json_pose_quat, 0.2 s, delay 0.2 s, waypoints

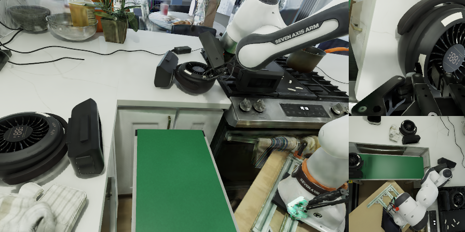R 520 -48 136, 40 -21 -89, 82 -35 45, 21. Camera 180 637 486, 44 -64 -63, -74 -66 15
{"arm": {"position": [0.520, -0.048, 0.136], "rotation": [0.202, 0.814, 0.533, 0.114], "gripper": 0.021}}

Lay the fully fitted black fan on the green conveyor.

{"arm": {"position": [0.622, -0.012, 0.174], "rotation": [0.166, 0.638, 0.752, -0.003], "gripper": 0.082}}
